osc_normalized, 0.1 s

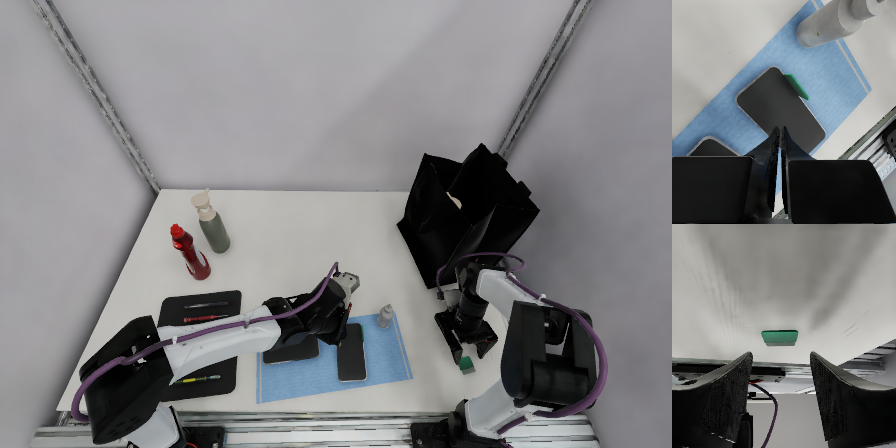R 176 -366 32, -23 -6 -97, 20 -98 1, 60. L 221 -58 71, 32 -55 -77, -55 -77 32, 0. Camera -49 -19 842, 62 -3 -79, -2 -100 2

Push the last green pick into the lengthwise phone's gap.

[0.002, 0.000, -0.010, -0.002, -0.006, 0.001, -0.40, 0.000, 0.000, 0.000, 0.000, 0.000, 0.000, 1.00]
